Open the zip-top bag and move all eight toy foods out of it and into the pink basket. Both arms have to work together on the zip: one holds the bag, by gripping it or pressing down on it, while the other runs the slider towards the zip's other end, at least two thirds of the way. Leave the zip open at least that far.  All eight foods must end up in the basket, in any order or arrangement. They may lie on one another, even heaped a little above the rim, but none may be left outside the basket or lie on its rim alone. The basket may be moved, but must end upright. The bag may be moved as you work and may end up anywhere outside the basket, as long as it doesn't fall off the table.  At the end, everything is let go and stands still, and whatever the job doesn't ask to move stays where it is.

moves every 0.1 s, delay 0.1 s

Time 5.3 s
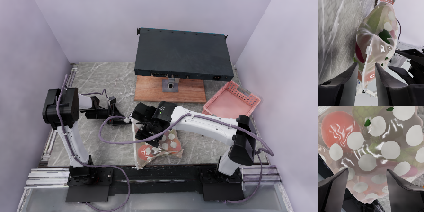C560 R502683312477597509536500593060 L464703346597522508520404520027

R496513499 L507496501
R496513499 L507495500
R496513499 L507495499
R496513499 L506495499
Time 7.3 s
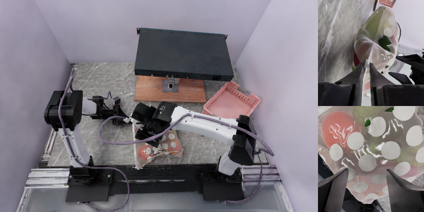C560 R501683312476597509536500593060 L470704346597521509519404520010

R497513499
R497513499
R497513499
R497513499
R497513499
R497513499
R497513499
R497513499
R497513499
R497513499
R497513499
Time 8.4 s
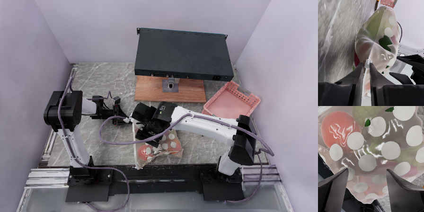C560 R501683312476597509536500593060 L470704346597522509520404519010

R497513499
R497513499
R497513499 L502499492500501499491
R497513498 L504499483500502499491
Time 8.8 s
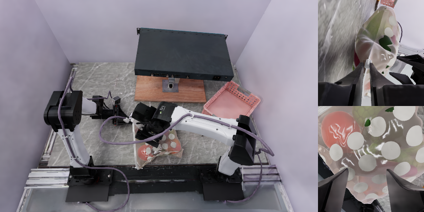C560 R501683312476597509536500593060 L470704346597522508520404519010

R497513499 L506499472500503499491
R497513499 L507499463500504498491
R497513498 L507499460500505498491
R498513498 L507499460500506498491
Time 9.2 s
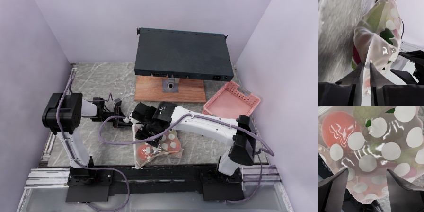C560 R501683312475596510536500593060 L471703340597522506521404519010

R499513498 L507499460500506498491
R500513498 L507498458500506497491
R500513497498499497500 L507498456500506497491
R501513497499499497500 L507499456499506497491
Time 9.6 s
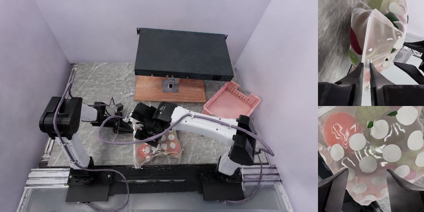C560 R500683312474596510535500594060 L473702332597522502522404517010

R502512497499499496500 L507499457499506497491
R503513497499499496500 L507499458499506497491
R503512497498499496500 L507499459499506497491
R504512497498499496500 L507499459499506497491
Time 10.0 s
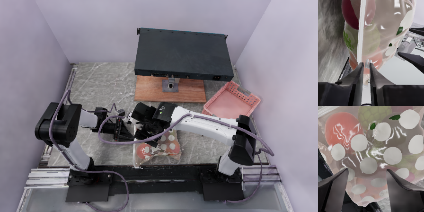C560 R499683312473596510535500594060 L475700319598522496522404516010

R504512497498499496500 L508499461499506497491
R504512497498499496500 L508500462499506497491
R504512497499500496500 L508500466499506498491
R503512498499500496500 L507501469499505498491
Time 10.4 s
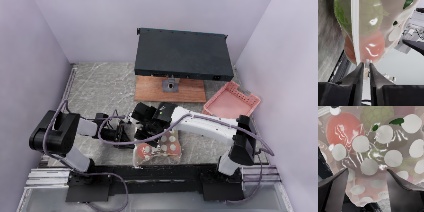C560 R500683312474596509535501594060 L477698309598520491521403514010

R502512498499500496500 L506502473499505499491
R502512498499500497500 L506502475499504499491
R505509498499500496500 L504503479
R507508498499500495500 L504503480500502500491
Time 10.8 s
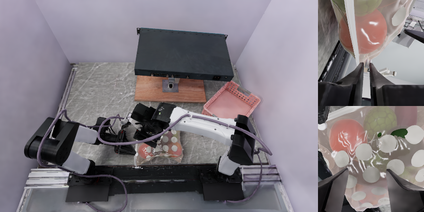C560 R499685312473596509534501594060 L479697302597519487520403514009

R507507498499500496500 L503503485
R507507498499500496500 L503504489
R506507498499500496500 L502505494
R506507499499501496500 L501505496
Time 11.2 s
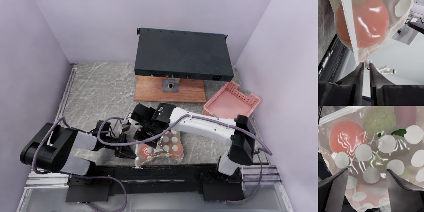C560 R499685312473596509534501594060 L480697297597518485520403514009

R506507499499501496500 L501505497
R506507499499501496500 L500505497
R506507499499501496500 L500505497
R506506499499500496500 L500505497
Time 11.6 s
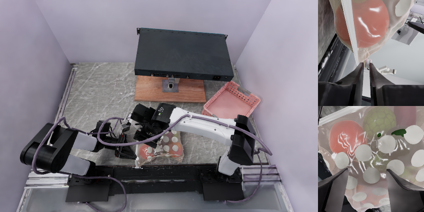C560 R499685312473596509534501594060 L480697297597518485520403515009

R506506499499500496500 L500504497
R506506499499501496500 L500504498
R506506499499501496500 L500504499
R506506499499501496500 L500504499
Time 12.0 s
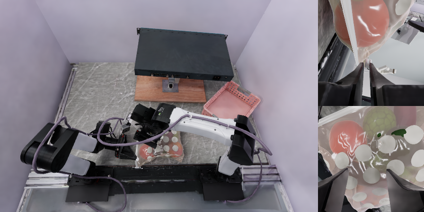C560 R499685312473596509534501594060 L480697296597517484519403514009

R506506499499500496500 L499504500
R506506499499500496500 L499504500
R506506499499501496500 L499504500
R506506499499501496500 L500504500
R506506499499501496500 L500504501
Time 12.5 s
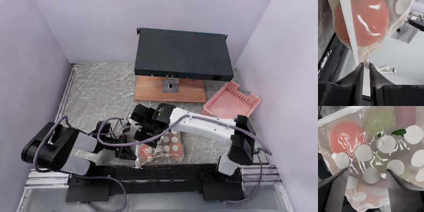C560 R499685312473596509534501594060 L480697296597517484519403514009

R506506499499501496500 L500503500
R506506499499500496500 L499503500
R506506500499501496500 L500503500
R506506500499501496500 L500502500
R506506499499501496500 L500502501
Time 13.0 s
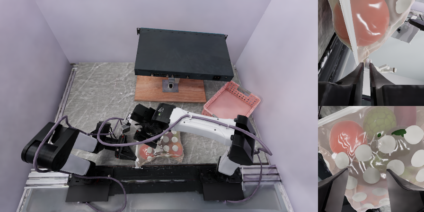C560 R499685312473596509534501594060 L480697296597516484519403514009

R506506499499501496500 L500502501
R506506500499501496500 L500502501
R506506500499501496500 L500502501
R506506500499501496500 L500502501
R506506499499501496500 L500502501
R506506500499501496500 L500502501
R506506500499501496500 L500499501500500501517
R506506499499501496500 L500497501500500501517
R507506500499501496500 L500497501500500501515
R507506500499501496500 L500492501
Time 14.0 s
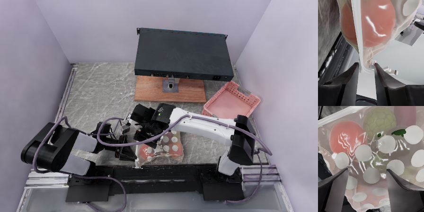C560 R499685312473596509534501594060 L480699296597521485523404514025

R507506499499501496500 L500490501500502496500
R507506499498501496500 L499489501499502495500
R507506499498501496500 L498489502499502495500
R508506499498501496500 L497488503500502495500
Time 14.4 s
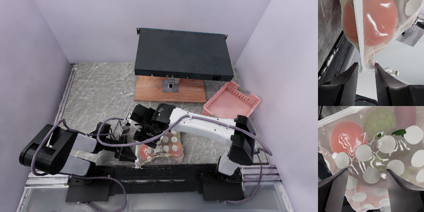C560 R498685311473596509534501594060 L480699295596522485524404514026

R508507498498500496500 L496488504500502494500
R508507499498501495500 L496488504500501494500
R508507499498501495500 L495488504500500494500
R509507499498501495500 L496487504499500494500
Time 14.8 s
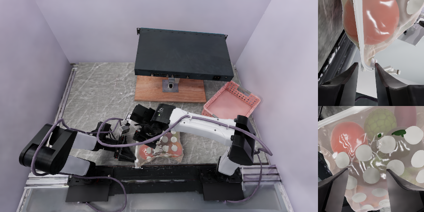C560 R498685311472596509533501594060 L479699295596523484525404513026

R510507499498501495500 L496487505499501494500
R510507499498501495500 L496486505499501493500
R510508499498501494500 L496486505499500493500
R510508499498501494500 L496486505499499493500
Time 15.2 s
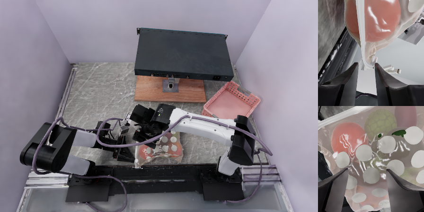C560 R498685311472595509533501594060 L478700295596524483526404513026

R510507499498501495500 L496486506500499493500
R510507499498501494500 L497486508500499493500
R511508499498501494500 L497486509500499493500
R511508499498501494500 L497485509500499493500
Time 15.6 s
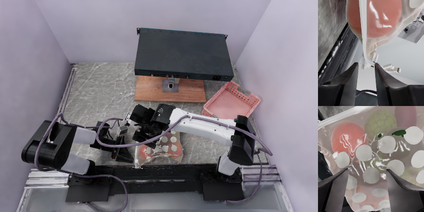C560 R497685311472595509533501594060 L476699294595524482527405513026

R511508499498501494500 L497485511501498492500
R510506499498501495500 L498483513500498491500
R509493499498501496500 L499478525500496490500
R509483499498501496500 L498475535500494490500
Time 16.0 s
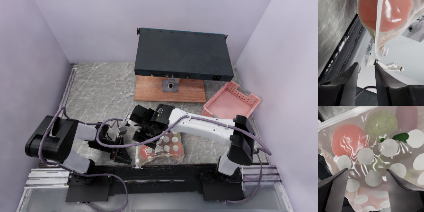C560 R498685311473596509533501594060 L474701293594527480530406512026

R518472500499502497500 L497472553501491490500
R525461502500503499500 L495470564500489491500
R544460506502506503507 L495471572499489492500
R560458509504509508507 L495472574498488492500
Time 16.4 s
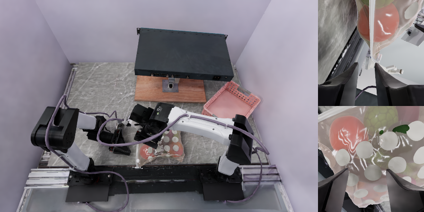C560 R502684311478597507534501594060 L471700306594529483531406511026

R574461510506510511511 L497474574498488492500
R578466509507510512506 L498476573497487492500
R574471509507508512510 L499477569496487492500
R571475508507507512506 L500478566496487492500
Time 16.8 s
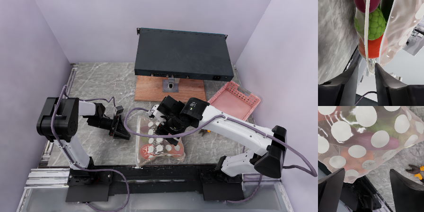C560 R521677314474596513545500589071 L470699322594532488533406510026

R567478507506506511509 L500479556497488492500
R564479505506505510505 L501479548498489491500
R554481502506502509507 L501478536498491490500
R546484500505500508500 L501477528498492489500
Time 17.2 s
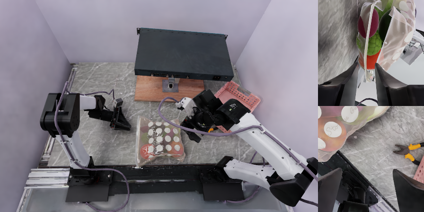C560 R547672318468591524559499581082 L469699336593535494535408514026

R533487497504497507505 L501477523499493488500
R525488496504495506500 L500476521499494488500
R513489495504494506500 L500476520500494488500
R507489495504494505500 L500476520500494488500
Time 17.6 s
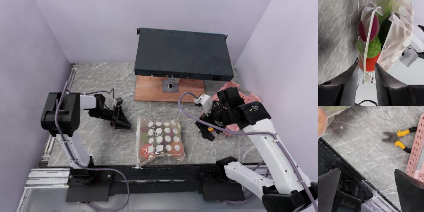C560 R559670320466590528563500577086 L469700337593535494536408516026

R503489495504495505500 L501477516500495488500
R502489496504496505500 L504479511500497488500
R500489496504497504500 L505481506500498489500
R498489496504497504500 L505484503500499490500
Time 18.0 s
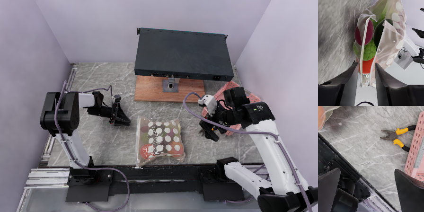C560 R562670320464589527562501579087 L468697342594533498533407517026

R496489496504497504500 L504488500500499492500
R496489496504498504500 L503491500501500494500
R497488497504498504500 L502494500501500496500
R497489497504498503500 L501497499
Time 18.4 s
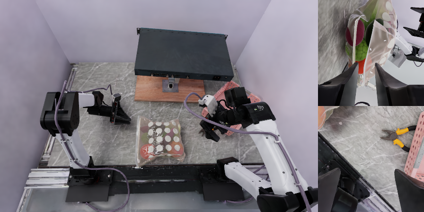C560 R562670319463589527561502580087 L469694342596527499526405518026

R498489498504499503500
R498491500503499502500
R498493501 L500502499
R499495503 L500502499
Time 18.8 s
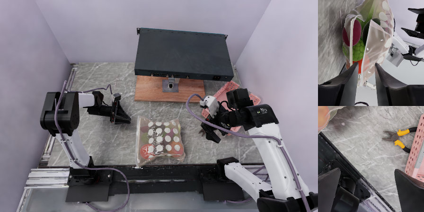C560 R562668318460587528560501580087 L469693342597525500525405518026

R500497502 L500502499
L500502499
L500502499
L500502499
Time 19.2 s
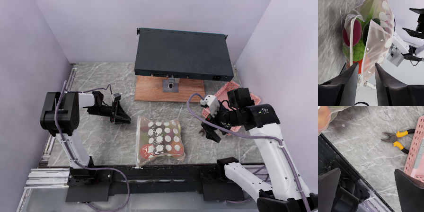C560 R562667318460587529559501581087 L469693342597525500525405517026

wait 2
L506501504499503501500
L512501510499506501500
L516502513500506501500
L518502512499507501500
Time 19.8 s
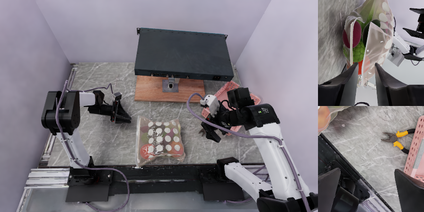C560 R562667318460587529559501580087 L471694344597525498525404516026

L515502504498504501500
L512502504498502501500
L510502503
L510502502
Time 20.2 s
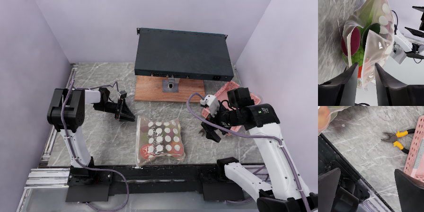C560 R562667318460587529559501580087 L475694346597525493526404514026

L510503500
L510503498497500501500
L510503497497499501500
L509501498
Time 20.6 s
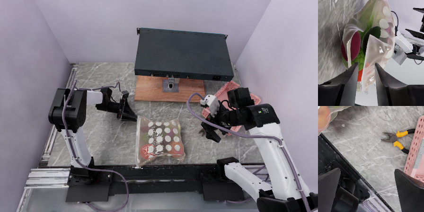C560 R562667318460587529559501580087 L477695346597525493526404514026

L507500499498499501489
L504497501499500501489
L503496501500500501492
L502496500
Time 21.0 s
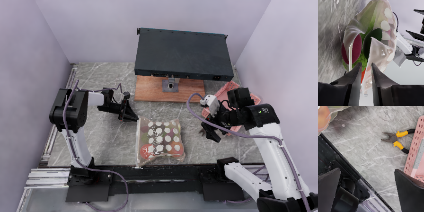C560 R562667318460587529559501580087 L479697346597525493526405516015

L502496500
L502496500
L501496500501500501493
L501497501501500501493
